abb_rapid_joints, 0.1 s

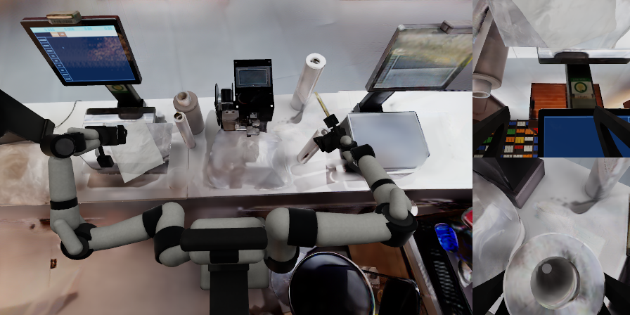R joints -65 88 -80 -95 66 9 -28, 425 -397 271, 57 33 -75, 51 -86 0, 63. L joints 28 88 77 -112 -51 -85 -28, 394 423 405, 57 0 -82, -1 100 0, 81. Camera -15 -30 1208, 35 0 -94, -2 -100 -1
T_ROB_R: MoveAbsJ [-65.4,87.5,-79.8,-94.8,66.0,9.4,-28.4], vmax, fine, tool0;
T_ROB_R: g_MoveTo 62.8;
T_ROB_L: MoveAbsJ [28.5,87.9,77.3,-111.7,-51.4,-84.6,-27.9], vmax, fine, tool0;
T_ROB_L: g_MoveTo 80.5;

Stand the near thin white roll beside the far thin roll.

T_ROB_R: MoveAbsJ [-65.8,87.7,-79.7,-95.1,66.1,9.9,-28.6], vmax, fine, tool0;
T_ROB_R: g_MoveTo 49.0;
T_ROB_L: g_MoveTo 80.8;
